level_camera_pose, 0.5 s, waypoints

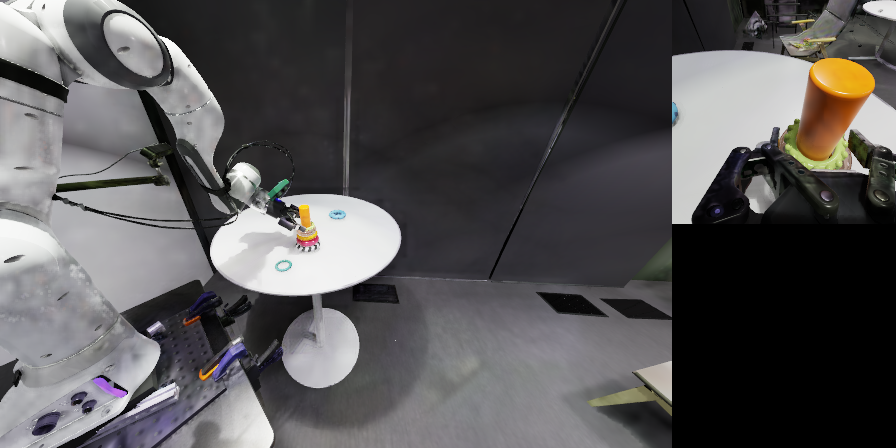R -120 389 692, 86 50 -9, -11 0 -99, 73. Camera 498, 0 49 87, 100 1 0
R470597423586550491489500401073

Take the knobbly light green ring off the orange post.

R469588422586550492490501401044
